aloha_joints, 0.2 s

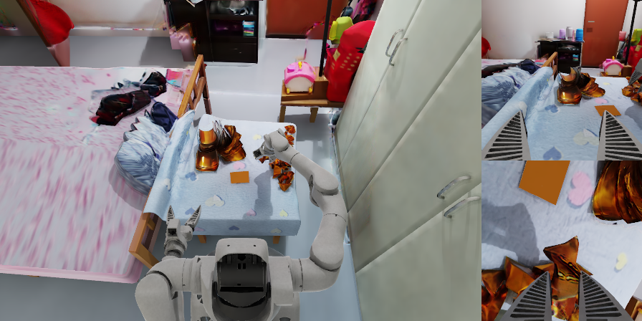R joints 22 -23 -86 -60 -19 -15 61, 717 -131 91, 36 0 -93, 85 42 33, 45. L joints 126 -18 -6 -164 4 18 -20, 343 258 242, 94 -1 -35, 0 -100 2, 119. Camera -170 -17 1381, 56 3 -83, 1 -100 -2
[2.194, -0.319, -0.107, -2.866, 0.074, 0.309, -0.353, 0.99, 0.388, -0.407, -1.509, -1.051, -0.331, -0.268, 1.071, 0.37]

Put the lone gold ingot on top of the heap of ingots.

[2.194, -0.319, -0.107, -2.866, 0.074, 0.309, -0.353, 0.99, 0.355, -0.428, -1.485, -1.083, -0.342, -0.427, 1.015, 0.36]
